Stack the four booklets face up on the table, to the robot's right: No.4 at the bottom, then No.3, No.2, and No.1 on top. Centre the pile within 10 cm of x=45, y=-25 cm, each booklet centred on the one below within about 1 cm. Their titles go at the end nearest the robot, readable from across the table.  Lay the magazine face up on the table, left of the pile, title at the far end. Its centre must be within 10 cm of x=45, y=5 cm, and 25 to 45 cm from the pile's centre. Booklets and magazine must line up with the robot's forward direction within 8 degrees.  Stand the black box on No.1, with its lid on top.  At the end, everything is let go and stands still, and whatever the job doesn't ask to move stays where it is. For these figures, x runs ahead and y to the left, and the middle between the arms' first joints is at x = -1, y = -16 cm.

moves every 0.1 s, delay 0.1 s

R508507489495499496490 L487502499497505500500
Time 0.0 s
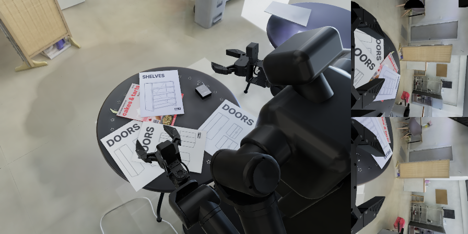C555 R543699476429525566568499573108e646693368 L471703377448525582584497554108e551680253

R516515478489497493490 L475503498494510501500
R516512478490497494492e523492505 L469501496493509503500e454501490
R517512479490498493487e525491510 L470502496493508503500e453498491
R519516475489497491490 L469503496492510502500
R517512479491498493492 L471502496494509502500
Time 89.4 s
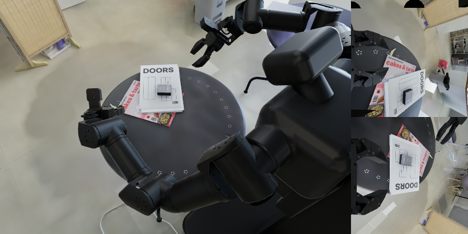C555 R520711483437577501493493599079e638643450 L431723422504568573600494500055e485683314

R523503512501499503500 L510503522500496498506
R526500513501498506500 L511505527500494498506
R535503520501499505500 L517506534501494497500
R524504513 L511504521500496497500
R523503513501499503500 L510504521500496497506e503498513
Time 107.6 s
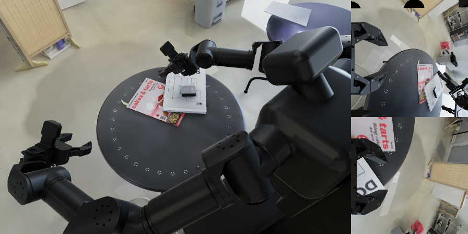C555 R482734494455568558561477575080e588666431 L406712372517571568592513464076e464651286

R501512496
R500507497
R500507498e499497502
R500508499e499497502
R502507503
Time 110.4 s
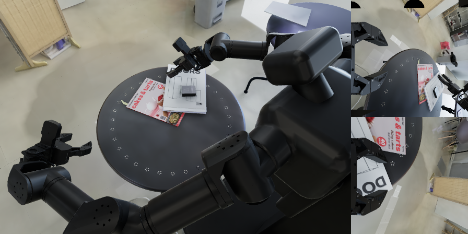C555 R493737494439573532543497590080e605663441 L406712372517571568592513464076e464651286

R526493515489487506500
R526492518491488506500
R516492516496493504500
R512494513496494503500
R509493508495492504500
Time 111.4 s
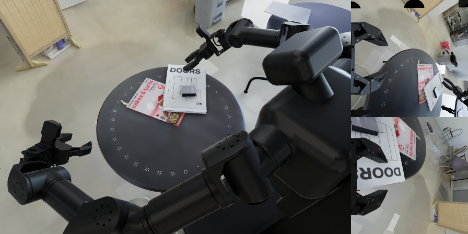C555 R508738499428569496516522596080e613657446 L406712372517571568592513464076e464651286

R498502504
R497500503
R497499502
R497500502
R497499502
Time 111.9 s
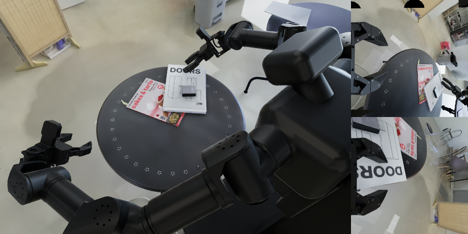C555 R509741500428569496516522596080e611658445 L406712372517571568592513464076e464651286

R496497501
R496495502
R496494502
R496494502
R496494502
R497495503
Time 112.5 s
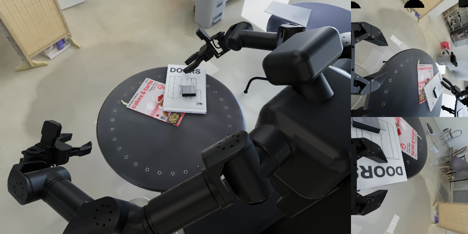C555 R508741500428569496516522596080e611659445 L406712372517571568592513464076e464651286

R498496502
R499498501
hold
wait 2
R500498500
R500497498
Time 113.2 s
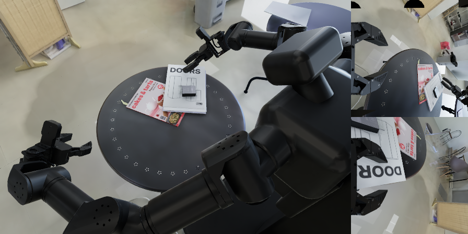C555 R508740500427568497515521597080e612659445 L406712372517571568592513464076e464651286

R500498492
R500500487
R504502482
R507502480
R510502480
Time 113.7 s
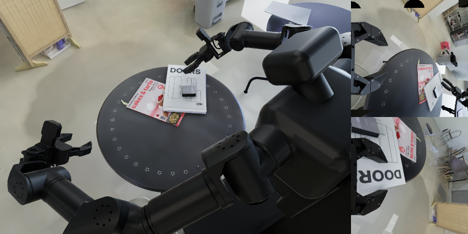C555 R508739495427568497516521597080e617659446 L406712372517571568592513464076e464651286

R511503479
R512504480
R512506480
R512505479
R512504478
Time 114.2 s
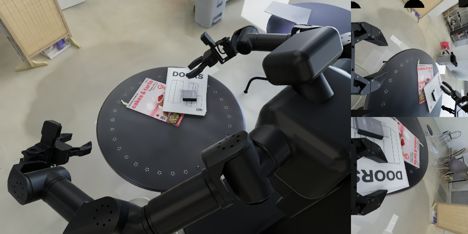C555 R513739486426568498516520597080e628659445 L406712372517571568592513464076e464651286

R512504478
R512504479
R512504478499502499500
R511505478499505499500
R510505478499506500500
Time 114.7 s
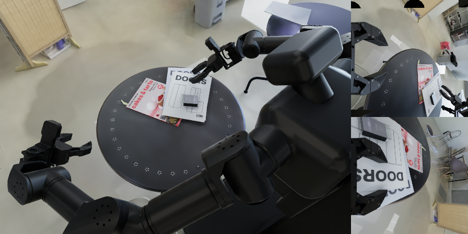C555 R518739478427568501520520596080e637659444 L406712372517571568592513464076e464651286

R508505480498505500500
R508505483498504499500
R506505488
R505505489499502499500
R505505490499503499500
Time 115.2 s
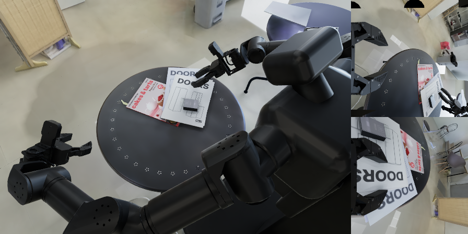C555 R520739472427568506527521594080e642659442 L406712372517571568592513464076e464651286

R505505488499502499500
R506505489499502499500
R506505489499503499500
R505505490
R503505492
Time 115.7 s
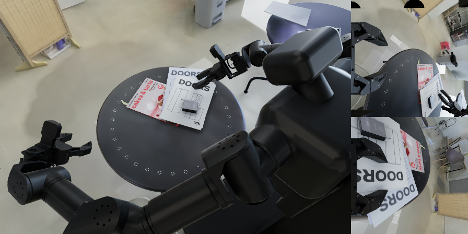C555 R521739469427568510532520593080e644660441 L406712372517571568592513464076e464651286

R503505495
R503505496
R502505496
R502504496
R502504496
R502504497
R502504497
R502503497
R502503498
R501503498
R501503498
R501503498
R501502498
R501502498
R501503498
R501502499
R501502499
R501502498
R502501495
R502501492
R502501491
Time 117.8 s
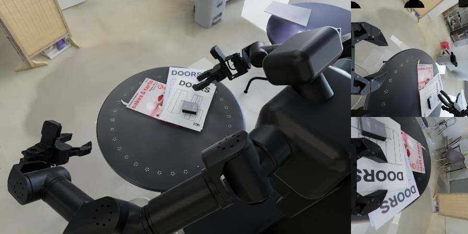C555 R521739467427568510532521593080e645660441 L406712372517571568592513464076e464651286

R502501491
R502501491
R503501491
R502501493
R501502497
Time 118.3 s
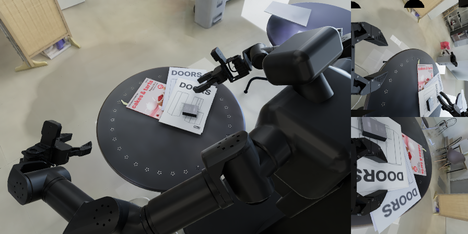C555 R522739464427568509532521593080e646660441 L406712372517571568592513464076e464651286

R501501499
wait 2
R501501496
R501501493
R500501491
R500501491
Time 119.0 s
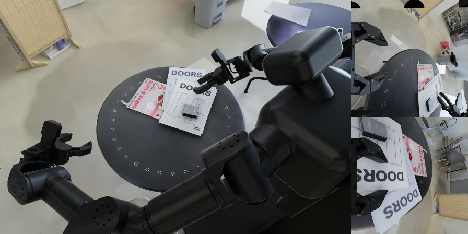C555 R522739462427568510532521593080e647660440 L406712372517571568592513464076e464651286

R501501491
R501501493
R501501496
R500501498
hold
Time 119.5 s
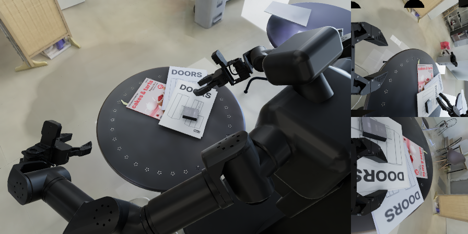C555 R522739459427568509532521593081e648660440 L406712372517571568592513464076e464651286

hold
R503501494
R506501491
R507501490
R505502495
R504501495
R505501495
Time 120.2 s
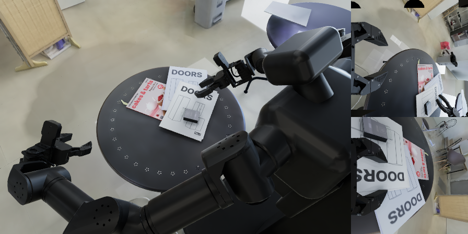C555 R524739456427568509531521593081e649659439 L406712372517571568592513464076e464651286

R505501494
R505501494
R505501494
R503501497
hold
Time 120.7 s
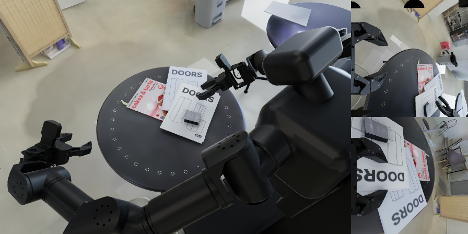C555 R526739453427568509531521593081e651659439 L406712372517571568592513464076e464651286

hold
hold
R501496502
R502492503
R501480498503498499495
R498468493506497499495
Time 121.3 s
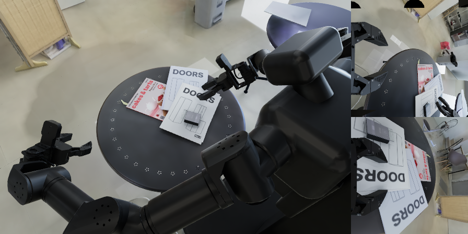C555 R528738451430570508531520593080e651658439 L406712372517571568592513464076e464651286

R490469482508495500489
R487478473510493500491
R487485466510492499494
R488486466509492499490
R487486467509493499492
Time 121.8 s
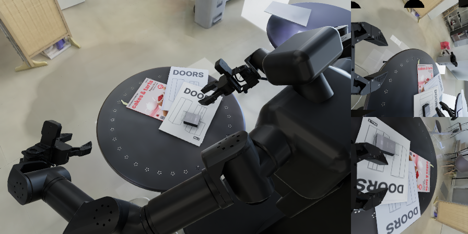C555 R526732437433573511521504598068e649658440 L406712372517571568592513464076e464651286

R487486468510493499494
R486487466510492500492
R487489466509492500493
R487490465509493499495
R487491466509493499500
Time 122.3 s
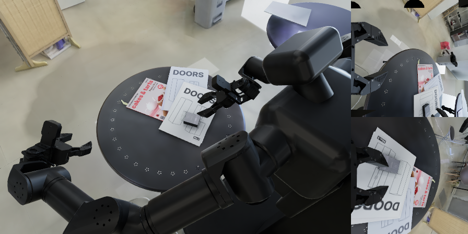C555 R523730420436575516508486599056e639665439 L406712372517571568592513464076e464651286

R486492464509492499500
R488494467509493499500
R487495465508493499500
R488497465508493499500
R487497466509493499500
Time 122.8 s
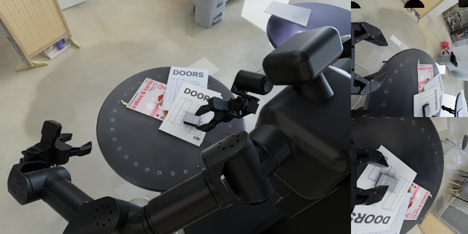C555 R520731403438576519495472596056e626673435 L406712372517571568592513464076e464651286

R488499468508494499500
R489499472506495499500
R491500478505496499500
R492499484504497500500
R493503490503498501500
